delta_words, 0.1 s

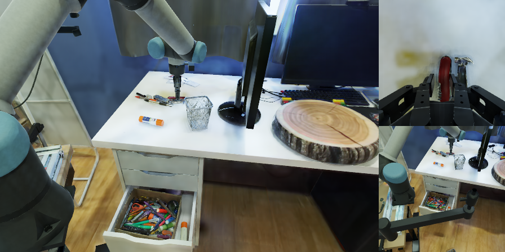R -53 456 941, 0 100 0, 5 0 -100, 27. Camera 490, 1 57 82, 100 -1 0

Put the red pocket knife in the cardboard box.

R left 1 down 2 away 2 tipaway 0 open 1
